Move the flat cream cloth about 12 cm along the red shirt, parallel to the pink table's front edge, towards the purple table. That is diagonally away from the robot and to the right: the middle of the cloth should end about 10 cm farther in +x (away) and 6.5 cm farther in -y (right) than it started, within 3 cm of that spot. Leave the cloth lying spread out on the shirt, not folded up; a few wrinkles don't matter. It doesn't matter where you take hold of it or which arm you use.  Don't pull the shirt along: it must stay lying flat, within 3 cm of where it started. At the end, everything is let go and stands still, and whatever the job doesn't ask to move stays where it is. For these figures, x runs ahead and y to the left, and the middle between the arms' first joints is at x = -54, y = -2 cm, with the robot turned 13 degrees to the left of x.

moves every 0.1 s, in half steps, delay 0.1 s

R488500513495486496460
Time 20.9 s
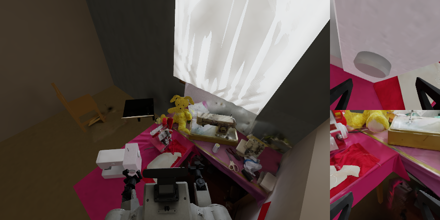C545 R558797380496539592600500504082e558784222 L433791357495558581586461533089e467778210

R475502524490472491460 L505498504
R471498538491464487460 L505498504
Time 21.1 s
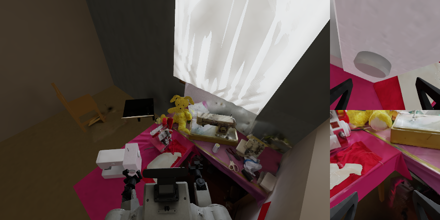C545 R555797382490541590599499512055e562785224 L433791357495558581586461533089e467778210

R471496544492464485475 L503498503
R469500545489464487491
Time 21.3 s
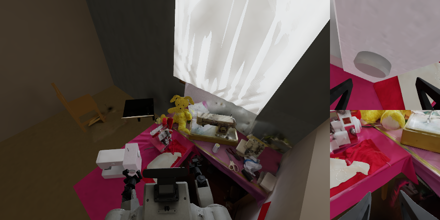C545 R551797386478546586596495527030e573786232 L433791357495558581586461533089e467778210

R465500546489464487500
R468500549491464487500
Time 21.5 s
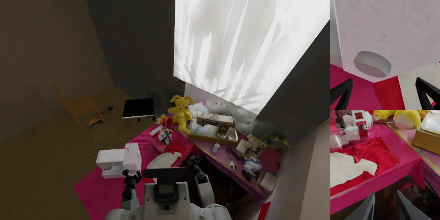C545 R548797389471549582593494536030e579786238 L433791357495558581586461533089e467778210

R468500549491464487500
R469502552490466485500
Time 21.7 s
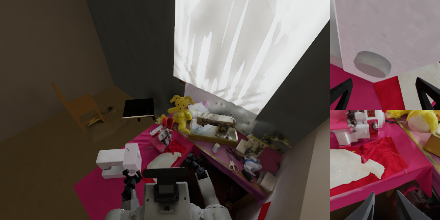C545 R543798393462553576587493549030e587786247 L433791357495558581586461533089e467778210

R469502554490466485500
R468504556491464487500
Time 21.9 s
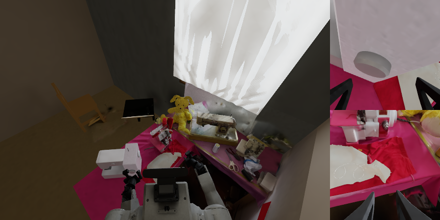C545 R538799397455558568580492560030e594785257 L433791357495558581586461533089e467778210

R474504559492466485500
R474508559492466485500
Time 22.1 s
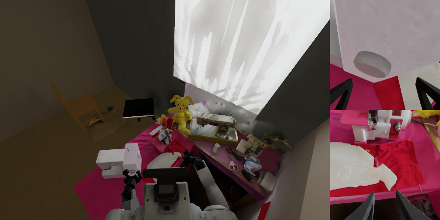C545 R534800402448562558570492571030e600783270 L433791357495558581586461533089e467778210

R470508558490464485500e546462627
R470512558490462485500e539458631
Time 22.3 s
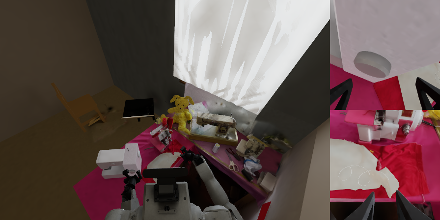C545 R530801405445565552564492577030e602781277 L433791357495558581586461533089e467778210

R471514562490460485500e530454635
R470518564490458485500e520450638
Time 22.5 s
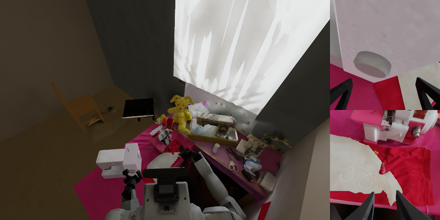C545 R526803409441569542553493585030e604778289 L433791357495558581586461533089e467778210

R470524564488456482500e507448641
R473530561486452482500e498448638
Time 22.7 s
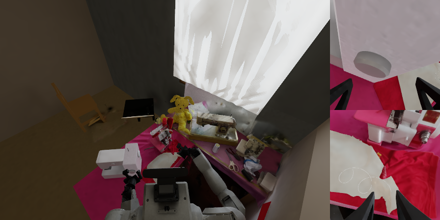C545 R523805412439572533543495590030e605775297 L433791357495558581586461533089e467778210

R476536558486450482500e488446638
R489526549490464485500e490456605
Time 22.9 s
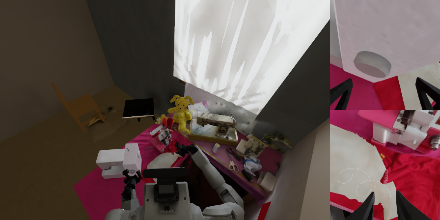C545 R521807414438574526535496594030e604773303 L433791357495558581586461533089e467778210

R495528542490464485500e486458598
R497526534491466487500e481462584
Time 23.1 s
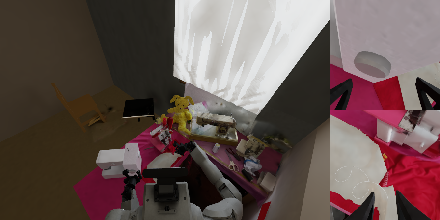C545 R520811416439578516524498597030e603770311 L433791357495558581586461533089e467778210

R500518529494474490500e483472562
R501512521499490496500
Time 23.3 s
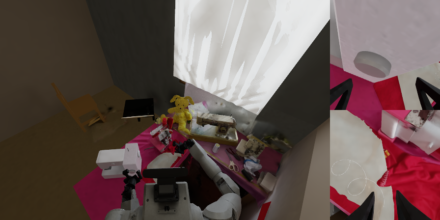C545 R519813419441581508513500599030e602767317 L433791357495558581586461533089e467778210

R503510511
R506522500
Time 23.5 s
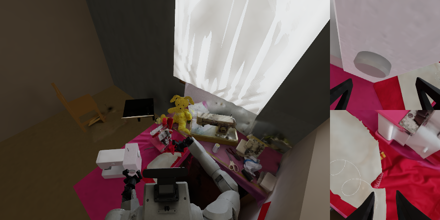C545 R519812421441580508512499599030e601766320 L433791357495558581586461533089e467778210

R505528495
R503524497
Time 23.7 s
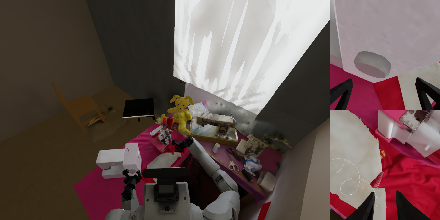C545 R519814420441580507512500599030e600767319 L433791357495558581586461533089e467778210

R502522499
R504522501
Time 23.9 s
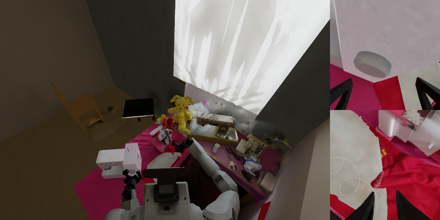C545 R519816420441580507512500599030e600767319 L433791357495558581586461533089e467778210

R504516499
R504512499
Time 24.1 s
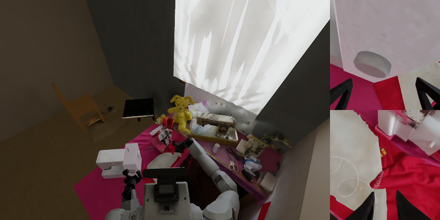C545 R519817420441580507512500599030e600767319 L433791357495558581586461533089e467778210

R504508499
R504506499
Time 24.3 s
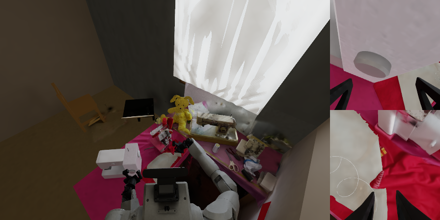C545 R519817420441580507512500599030e599767319 L433791357495558581586461533089e467778210

R504506499
R504506499
R504504499
R504504499
hold
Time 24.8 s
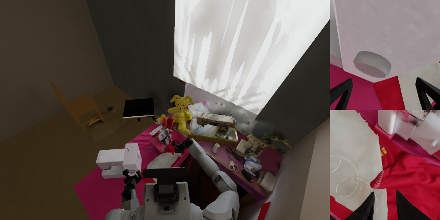C545 R519818420441580507512500599030e599767319 L433791357495558581586461533089e467778210

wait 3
R506516500
R513530497
R511536497
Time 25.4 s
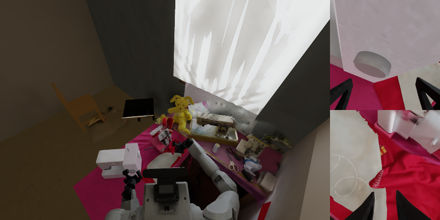C545 R520820420441580508512499599030e599768318 L433791357495558581586461533089e467778210

R505532495
R501522498
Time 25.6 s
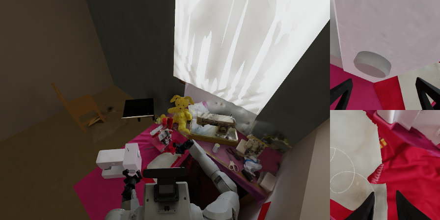C545 R522824420442581507513500599030e599768318 L433791357495558581586461533089e467778210

R496512501
R496506501500500500470
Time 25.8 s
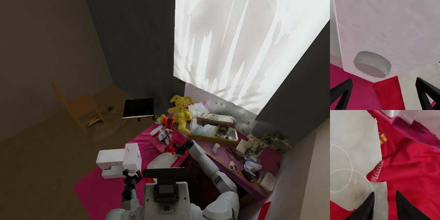C545 R522825420441581508513500599030e599768318 L433791357495558581586461533089e467778210

R496500501500500500470
R498500501500502500484
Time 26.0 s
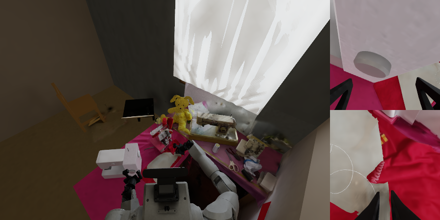C545 R522825420441581507512500599009e599769318 L433791357495558581586461533089e467778210

R499500502500502500491
R498498501500500500491
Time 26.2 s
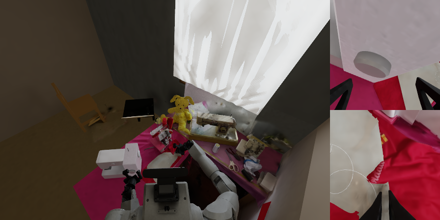C545 R522825420441581508513500599009e599769318 L433791357495558581586461533089e467778210

R498498499500500500491
R498476499
R500454500
R500462500
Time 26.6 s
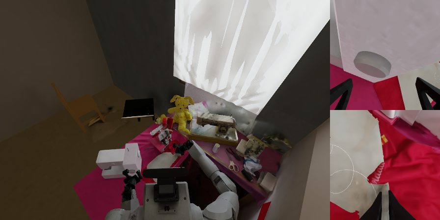C545 R520823419442581508513500599009e599768318 L433791357495558581586461533089e467778210

R507482504
R508498502
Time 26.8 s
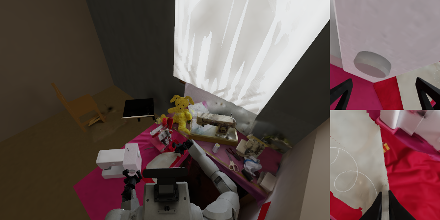C545 R520821419441580508512500599009e599768318 L433791357495558581586461533089e467778210

R504498501
R504498499
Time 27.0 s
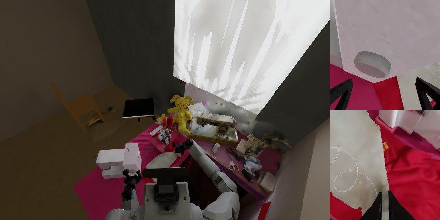C545 R520821419441581508513500599009e600768318 L433791357495558581586461533089e467778210

R504498499
hold
hold
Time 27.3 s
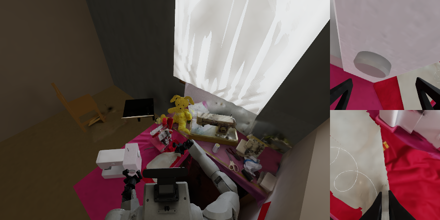C545 R521821419441581507513500599009e600768318 L433791357495558581586461533089e467778210

hold
hold
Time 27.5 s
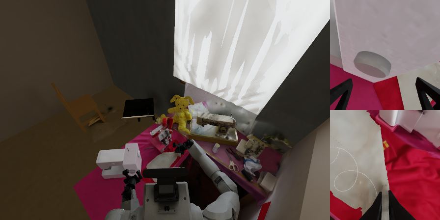C545 R521821419441581507513500599009e600768318 L433791357495558581586461533089e467778210

hold
R514492508
R529484516
R545482527
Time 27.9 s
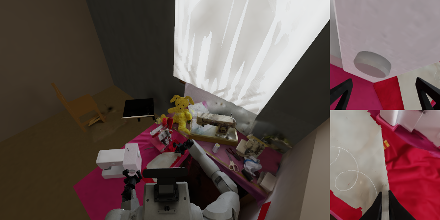C545 R522820419441581506512501599009e601767318 L433791357495558581586461533089e467778210

R553484533
R553492535
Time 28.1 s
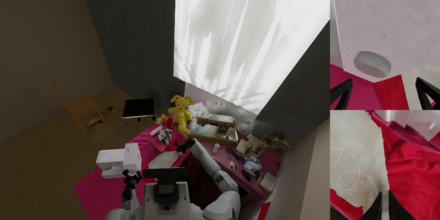C545 R529818423442581507513500599009e602765320 L433791357495558581586461533089e467778210

R548498536
R545502539
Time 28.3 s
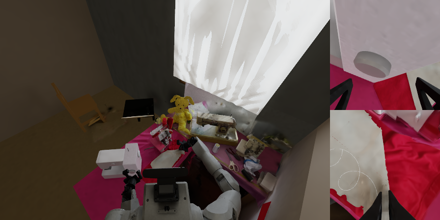C545 R533819426442581507513500599009e603764321 L433791357495558581586461533089e467778210

R543500541
R526498528
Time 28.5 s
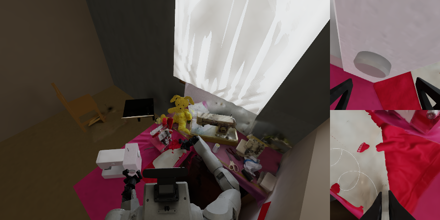C545 R538819429442581507513501599009e603763323 L433791357495558581586461533089e467778210

R518500526
R515506523
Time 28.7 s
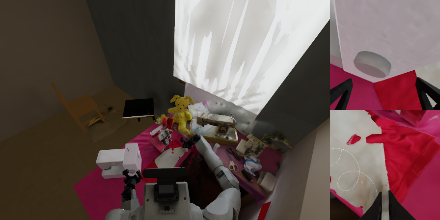C545 R540819432442581508513500599009e602762324 L433791357495558581586461533089e467778210

R514508525
R507506514
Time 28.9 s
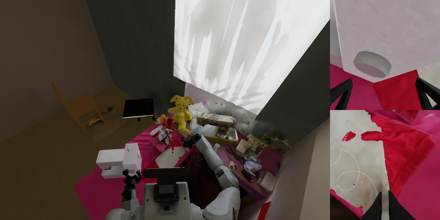C545 R543820434442581508514500599009e602761326 L433791357495558581586461533089e467778210

R501506511
R500510508
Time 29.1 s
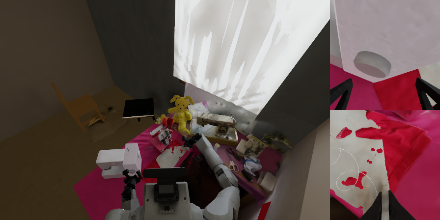C545 R544820435442581508514500599009e601761327 L433791357495558581586461533089e467778210

R499512510
R499510510502496501492
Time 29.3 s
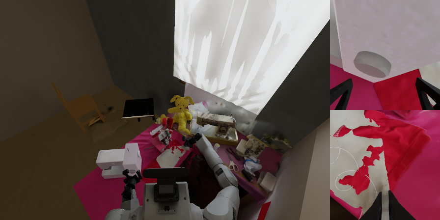C545 R544821436442581508514500599009e600760328 L433791357495558581586461533089e467778210

R499510510
R501508511
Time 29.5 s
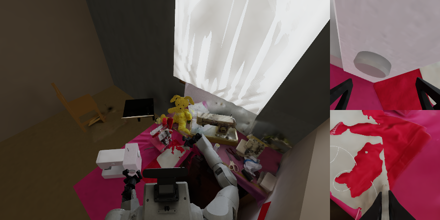C545 R545822437442581508513500599009e599760328 L433791357495558581586461533089e467778210

R498506508
R495502503
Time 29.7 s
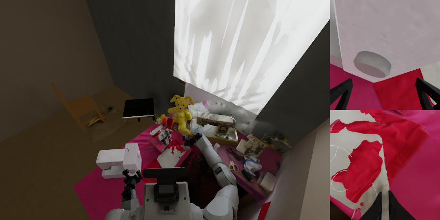C545 R546823438442581508513500599009e599760329 L433791357495558581586461533089e467778210

R494500500
R492502498
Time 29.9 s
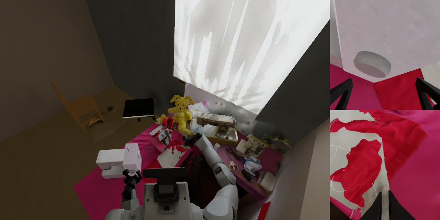C545 R546823438442581508513500599009e599760329 L433791357495558581586461533089e467778210

R492500498
R492500498
R494502498
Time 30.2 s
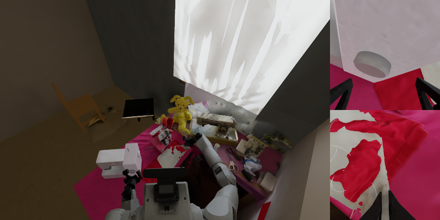C545 R546823438442581508513500599009e599760329 L433791357495558581586461533089e467778210

R496502499
hold
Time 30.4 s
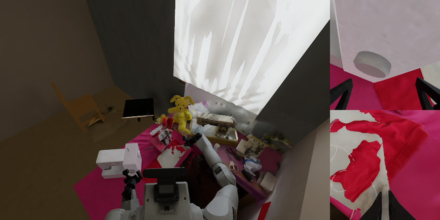C545 R545823438441581508512499599009e598760329 L433791357495558581586461533089e467778210

hold
hold
